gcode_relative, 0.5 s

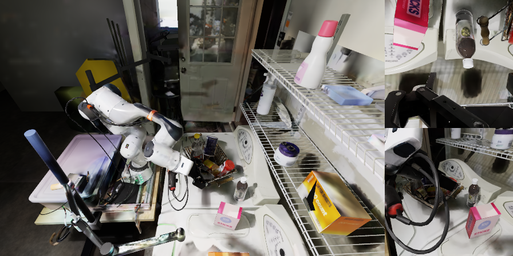R 433 -309 271, 75 6 -66, -5 100 4, 84. Camera 333 -837 1004, 3 78 -63, 100 -4 0

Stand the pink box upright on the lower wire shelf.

G91 G1 X4.0 Y-34.4 Z-29.0 A-1.1 B1.6 C-11.7 S83.5
